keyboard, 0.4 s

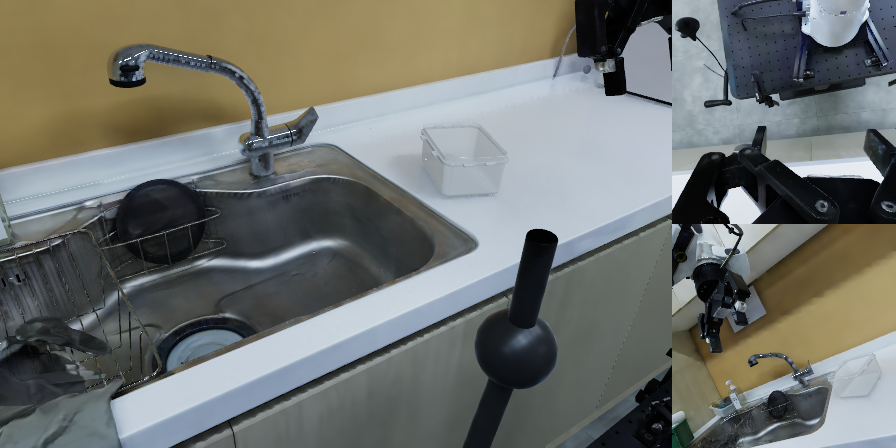R 332 166 548, 28 93 -26, -90 16 -40, 88. Camera 759, 0 53 85, 100 0 0

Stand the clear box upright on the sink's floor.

> a13 f26 w46 q12 j4 x1
